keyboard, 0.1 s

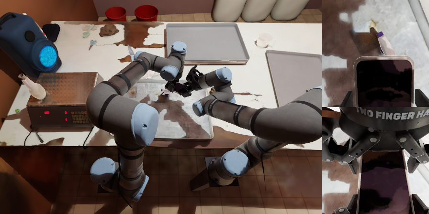R 134 866 626, -57 77 28, 44 0 90, 78. L 86 871 648, 0 100 0, 44 0 90, 87. Camera 1024, 0 87 50, 100 0 0

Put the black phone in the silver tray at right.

R> d6 s3 x40 L> a5 r19 w3
